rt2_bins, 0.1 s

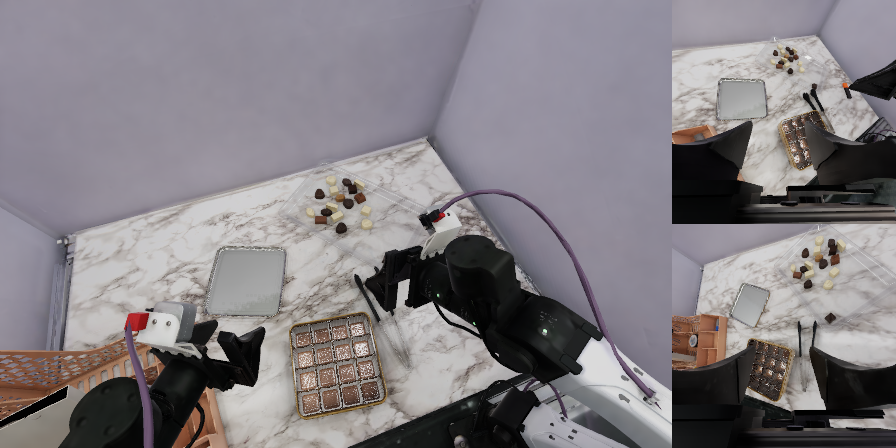R 298 -176 229, 81 28 -52, 10 -93 -35, 86. L 289 106 257, 77 -54 -33, -48 -84 24, 87. Camera 125 -10 756, 50 -17 -85, -34 -94 -1

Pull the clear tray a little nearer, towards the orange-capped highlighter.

0 134 123 122 122 133 135 79 136 130 123 131 128 129 116
